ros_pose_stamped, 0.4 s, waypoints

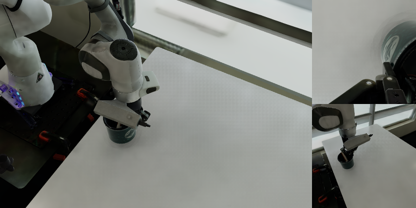R 402 23 116, 2 -1 -100, -100 -7 -2, 7. Camera 831 -568 1214, -29 51 -81, 87 50 0
pose: {position: {x: 0.4019, y: 0.0227, z: 0.1159}, orientation: {x: -0.733, y: 0.680, z: -0.009, w: 0.003}}
gripper: {position: 0.0073}

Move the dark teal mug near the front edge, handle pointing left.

pose: {position: {x: 0.4038, y: 0.0132, z: 0.0869}, orientation: {x: -0.826, y: 0.563, z: -0.002, w: 0.001}}
gripper: {position: 0.0001}
